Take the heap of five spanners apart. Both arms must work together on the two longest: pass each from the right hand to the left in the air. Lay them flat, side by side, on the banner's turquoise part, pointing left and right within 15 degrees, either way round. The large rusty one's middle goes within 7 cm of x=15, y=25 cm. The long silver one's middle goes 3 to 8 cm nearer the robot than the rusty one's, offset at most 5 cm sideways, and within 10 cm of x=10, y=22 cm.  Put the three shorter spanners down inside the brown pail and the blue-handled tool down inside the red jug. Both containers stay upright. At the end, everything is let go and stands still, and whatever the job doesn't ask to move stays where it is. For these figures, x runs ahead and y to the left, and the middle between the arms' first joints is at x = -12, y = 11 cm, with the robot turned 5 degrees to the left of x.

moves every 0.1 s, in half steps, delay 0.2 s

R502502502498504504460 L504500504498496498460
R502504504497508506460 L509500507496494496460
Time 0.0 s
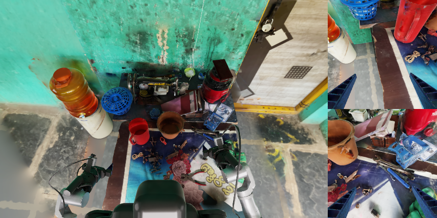C560 R573783355478559578596499528104e602753240 L414785328521561577597498476104e396755212

R505508508495514511460 L519496512491490493460
R507510507494518515460 L524496516489486491470
R505512506493516513472 L524492516493490495483
R505510508493516513489 L522494516491488495494
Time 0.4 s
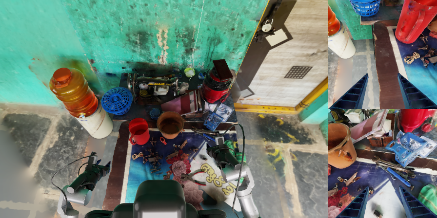C560 R573784356480559578598506521050e601755242 L416785329518564574598492483052e396757217

R505510510492518515500 L524496518489486491500
R507510509492518515500 L528494519489486491500
R503506506497510508500 L515496512494492497500
R505506506497510508500 L517494512494494497500
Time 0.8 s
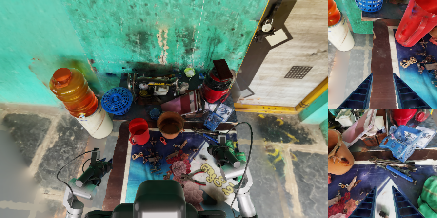C560 R575786358483562577598517507030e598757244 L420785332514569571599486495041e396761227

R507510507493516513500 L520496514489486493500
R507510509494520515500 L524494520489484491500
R505504506497512508500 L515496512493492495500
R505506506495510509500 L515496512493492495500
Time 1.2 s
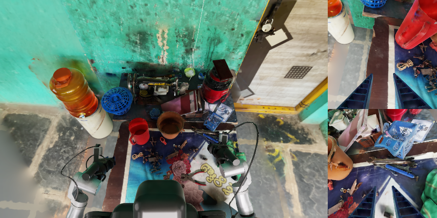C560 R575787358485563576597524499030e596759246 L423784334511573568598482503041e396763236

R509508507493516513500 L520500514489486493500
R509508509494520515500 L526496519489486491500e488484560
R505504506495512509500 L517496512493492495500e476476535
R505504506495510509500 L513498511494492497500
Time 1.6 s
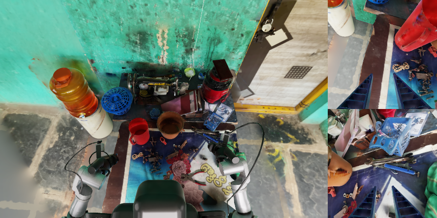C560 R576789360488566575593533485030e594761249 L428783337509577563596477515041e397763248

R507508507496516515500 L522500514489486493500
R509510509494520517500 L524496518489484491500e494476559
R507506505495512509500 L515496512493492495500e475466533
R505504508497510508500 L511498511494492497500
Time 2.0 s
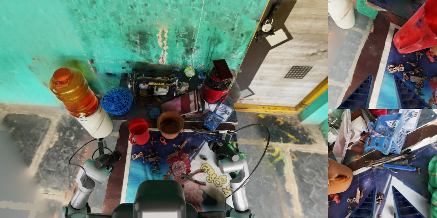C560 R577791361490568573588541474030e592762251 L431783340507581558593474526041e396761257

R507510507493516513500 L520498514489486493500
R509512507492520515500 L526496517487486491500e502474554
R505504506497512508500 L515498512493492495500e481464532
R505504506497512508500 L511498511494492497500
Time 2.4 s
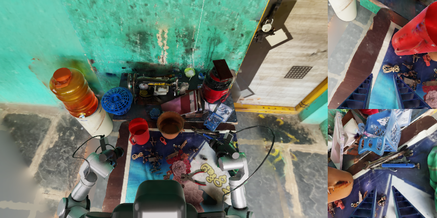C560 R578793362492570571581546464030e590763254 L435783342506585553589471536041e395756266

R507508507493516513500 L521500510489486493500
R507510509492518515500 L528498513489484491500e509476545
R507506507495512509500 L517500508493492495500e489466527
R505504506497510508500 L515500504494494499500
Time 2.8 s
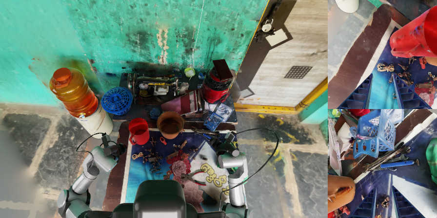C560 R579794363493572569572551454030e588764256 L439782345506588548584470546041e395752273

R507506505495514513500 L524502499491490495500
R507508507493516513500 L532502501491490493500e505478530
R507506505495514511500 L524502499491492495500e494468523
R505506506495512511500 L518502500494492497500
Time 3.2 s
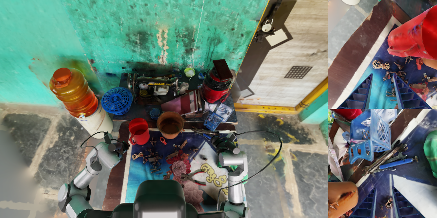C560 R580796364494574567563555445030e586764259 L443783345506590543579469553041e396748279

R507508505495514511500 L524504497493490495500
R505508508495514511500 L530506497491490495500e507480523
R505508506493514513500 L530504497491490495500e501472524
R507508507493516513500 L524504497494492497500
